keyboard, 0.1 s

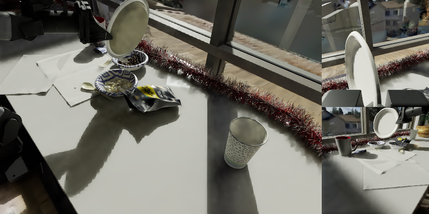R -156 287 639, 89 15 43, 42 8 -90, 5. Camera 476, 2 67 74, 100 -3 0

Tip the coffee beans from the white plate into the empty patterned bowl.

> f1 s13 i2 e2 j3 x5
